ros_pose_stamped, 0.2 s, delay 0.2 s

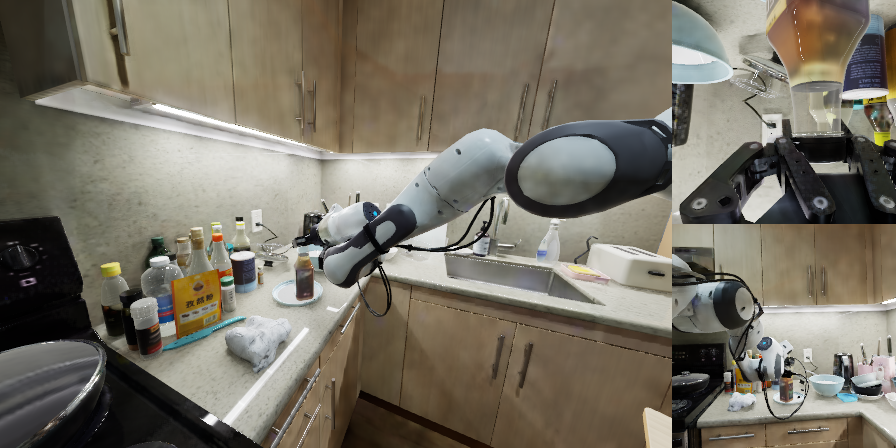R 914 69 205, 90 8 -43, -9 100 0, 40. Camera 268 438 434, 76 -62 -21, -63 -77 3
pose: {position: {x: 0.9144, y: 0.0686, z: 0.2050}, orientation: {x: -0.037, y: 0.845, z: 0.022, w: 0.533}}
gripper: {position: 0.0400}

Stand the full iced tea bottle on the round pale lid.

pose: {position: {x: 0.9170, y: 0.0696, z: 0.2062}, orientation: {x: -0.036, y: 0.844, z: 0.023, w: 0.535}}
gripper: {position: 0.0003}
